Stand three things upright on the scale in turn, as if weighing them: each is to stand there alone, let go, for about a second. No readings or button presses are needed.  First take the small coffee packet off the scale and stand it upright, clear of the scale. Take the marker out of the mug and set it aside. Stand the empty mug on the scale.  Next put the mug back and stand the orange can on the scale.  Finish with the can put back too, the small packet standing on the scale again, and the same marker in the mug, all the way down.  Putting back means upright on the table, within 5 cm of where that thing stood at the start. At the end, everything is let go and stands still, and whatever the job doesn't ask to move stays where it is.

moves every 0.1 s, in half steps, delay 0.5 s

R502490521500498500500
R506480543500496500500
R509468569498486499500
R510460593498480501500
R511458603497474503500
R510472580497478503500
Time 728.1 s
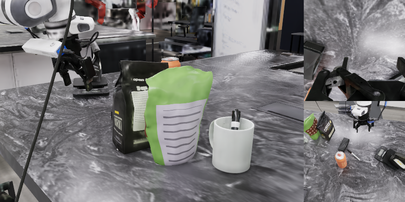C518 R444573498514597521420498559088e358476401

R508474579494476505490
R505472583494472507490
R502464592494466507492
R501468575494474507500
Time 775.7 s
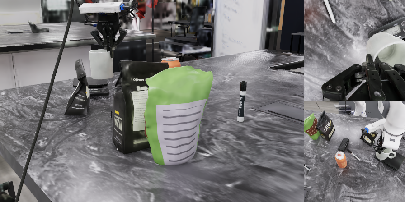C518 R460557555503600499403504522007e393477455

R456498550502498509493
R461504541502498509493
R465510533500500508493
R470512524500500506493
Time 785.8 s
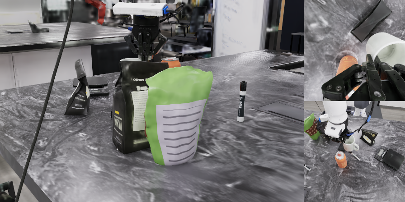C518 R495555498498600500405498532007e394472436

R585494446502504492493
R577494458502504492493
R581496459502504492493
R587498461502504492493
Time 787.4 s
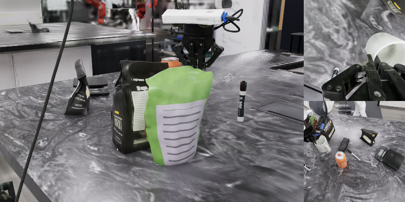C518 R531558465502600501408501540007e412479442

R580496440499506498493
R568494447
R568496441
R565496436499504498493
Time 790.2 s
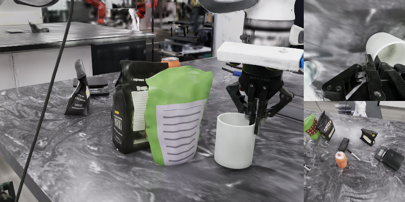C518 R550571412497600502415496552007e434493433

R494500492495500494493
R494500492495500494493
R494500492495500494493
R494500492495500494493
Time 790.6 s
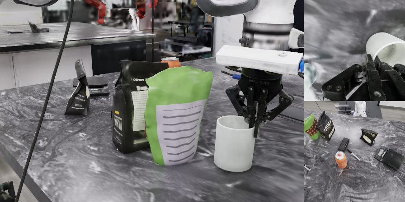C518 R550572412497600502415497552007e434493433

R494500492495500494493
R492500493495500496493
R492500493
R492500493
R493500494
R497500497
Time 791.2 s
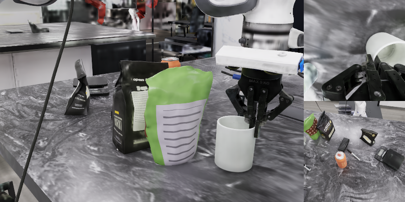C518 R550572412499600502415498552007e433492434

hold
hold
hold
R502500501500502500529
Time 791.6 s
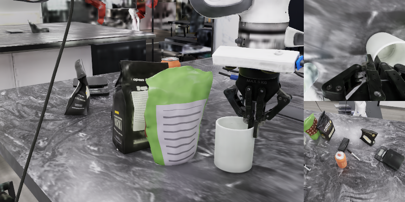C518 R549571411500600500414500552007e432491434

R502500499500502500529
R502500499500502500529
R502500501500502500520
R504476501500502500512
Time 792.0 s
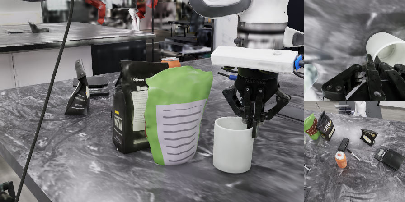C518 R549571411500600500414500552007e431490434

R504450501
R504408514
R501374525
R498370562501502502506
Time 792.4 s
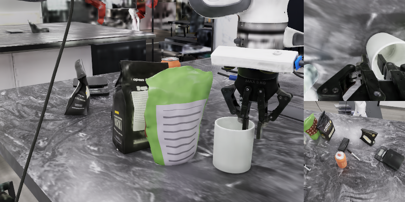C518 R549571411500600500414500552033e431490434

R499382594501504502506
R499420610501506502513
R498454612501504504508
R496476605498504506507
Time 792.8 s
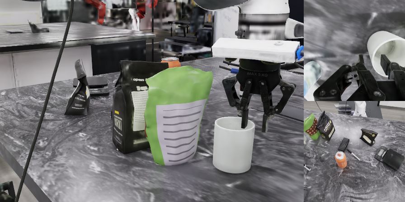C518 R550563412501600500415501552036e431490434

R495488572498504506500
R492488569499504504507
R491488572501504504507
R487488586501504504506
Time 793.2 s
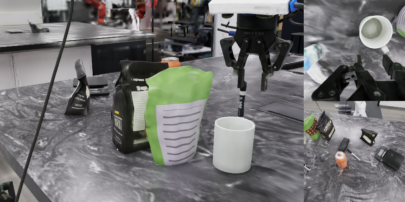C518 R550548426502600501416502554050e429489436

R486488569
R481484572499504504508
R476482574501504504508
R471478585501504504507
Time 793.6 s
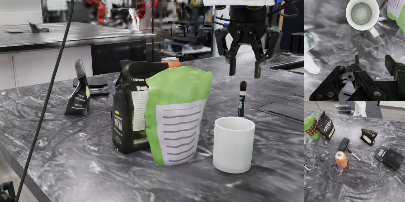C518 R550547437502600500417501556058e428489439

R473480569
R469478570501504504508
R464476573501504504508
R460474580501504504507
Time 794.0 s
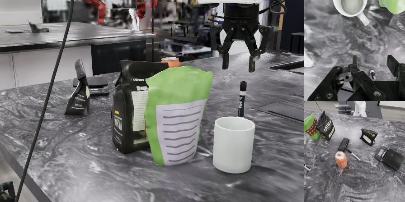C518 R548546449502600500418502558066e427489442

R464478564
R459480567501504504507
R457480568501504504508
R450480577501504504508
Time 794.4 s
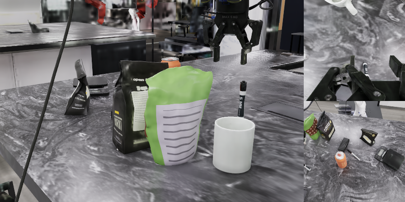C518 R545544460502600500420501559072e425488445

R457484560500502506500
R450486562500504506506
R448486564500504506506
R443486573501504504505
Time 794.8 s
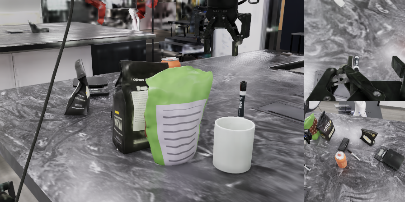C518 R542541471502600500421502561081e423487447

R449488558
R446490561
R444494563501504504500
R437494571501504504500
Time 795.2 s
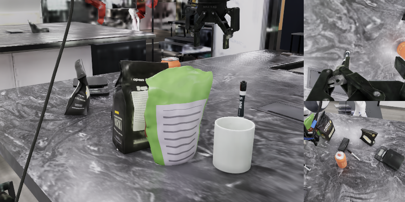C518 R537539481502600500422501563087e421486449

R449496554
R446500557
R445502559501504504500
R444504561
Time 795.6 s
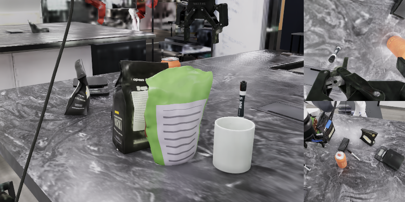C518 R531538491502600500423501564087e418485451

R442512568
R442518570
R452518555
R459534546
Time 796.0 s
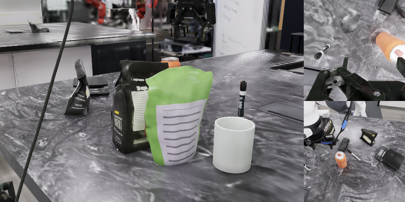C518 R524538502501600500424501565087e415484453

R464548537
R475564522
R481568507
R488552498
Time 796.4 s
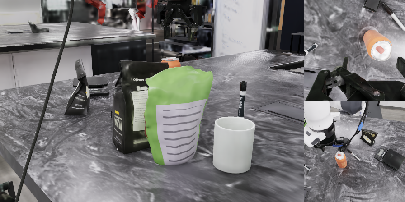C518 R517540512500600500425500566087e412483455

R490544493
R492536493
R491530495
R491524495
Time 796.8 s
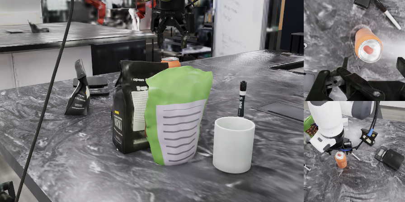C518 R514548516500600500425500566087e411483455

R492520498
R492516498
R494516500
R494516500
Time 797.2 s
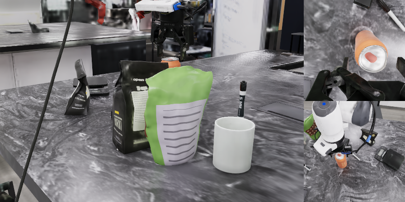C518 R514556515500600499425500566087e410482455

R494516500
R496514499
R496506501
R496502501
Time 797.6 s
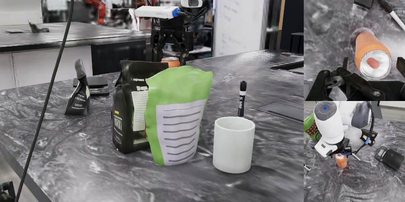C518 R514559515500600500425500567087e410482455

R496498501
R496496501
R496496501
R496496501
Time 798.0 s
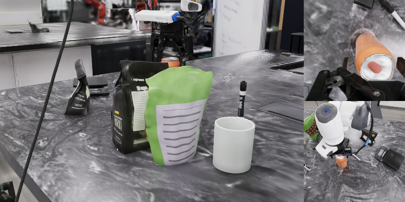C518 R513561514500600500425500567087e410482455

R496496501
hold
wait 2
R503502497
R504502499
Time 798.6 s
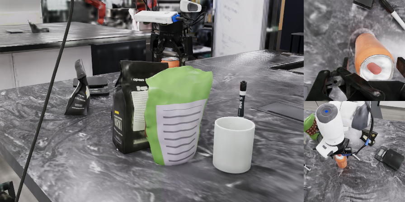C518 R513561515500600500425500566087e410482454

hold
hold
hold
hold
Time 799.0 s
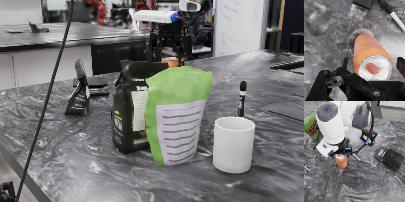C518 R513561514500600500425500566087e409481454

R501500502500502500460
R501500502500502500460
R501500502500502500460
R501500502500502500460
R501500502500502500460
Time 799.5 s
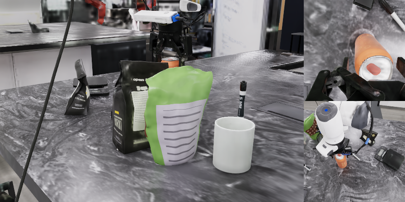C518 R513561514500600500425500566086e409481454

R501500502500502500460
R501474502500502500460
R499450504500502500460
R470422522
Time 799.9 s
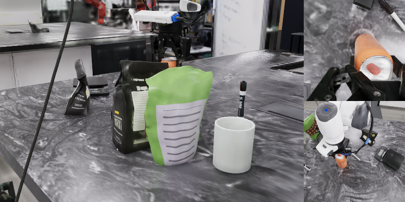C518 R513561514500600501425500566065e409481454

R440402541
R416410552
R406424556
R405442551
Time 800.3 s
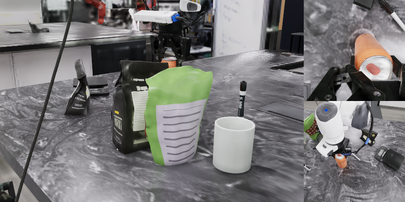C518 R513559515501600501425500566065e409481454

R430462531495502503490
R433470528495502503490
R431474529495504503490
R420472537495504503490
